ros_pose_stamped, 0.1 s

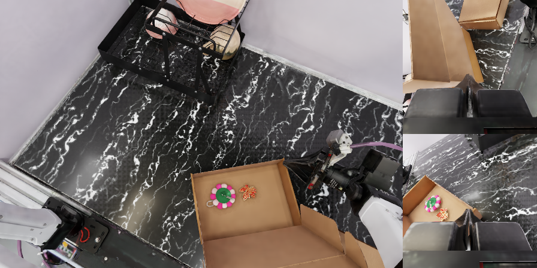R 403 -145 79, 14 97 -20, 92 -20 -34, 0. L 68 -69 194, 58 -68 -45, -77 -28 -57, 0. Camera 146 -20 750, 31 17 -94, 45 -89 -1
right_pose: {position: {x: 0.4030, y: -0.1452, z: 0.0787}, orientation: {x: -0.666, y: -0.399, z: -0.397, w: 0.490}}
right_gripper: {position: 0.0000}
left_pose: {position: {x: 0.0675, y: -0.0688, z: 0.1941}, orientation: {x: 0.607, y: -0.599, z: 0.520, w: 0.044}}
left_gripper: {position: 0.0000}

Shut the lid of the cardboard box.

right_pose: {position: {x: 0.4019, y: -0.1461, z: 0.0642}, orientation: {x: -0.684, y: -0.392, z: -0.383, w: 0.482}}
left_pose: {position: {x: 0.0856, y: -0.0846, z: 0.2055}, orientation: {x: 0.622, y: -0.576, z: 0.523, w: 0.088}}
